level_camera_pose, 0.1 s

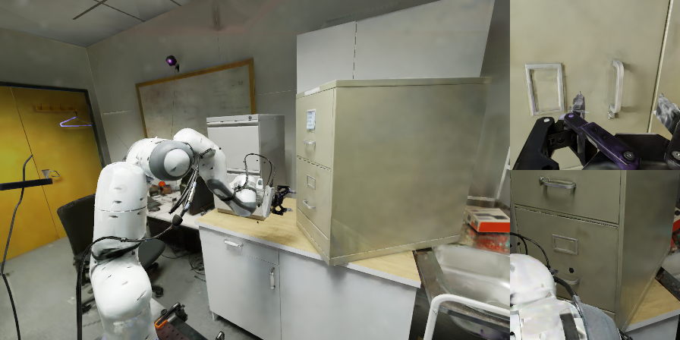R 174 390 929, 96 24 17, -23 97 -6, 81. Camera 638, -1 23 97, 100 5 0
R543597482596524517477597494081

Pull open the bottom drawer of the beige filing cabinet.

R553602487595526518474597495081
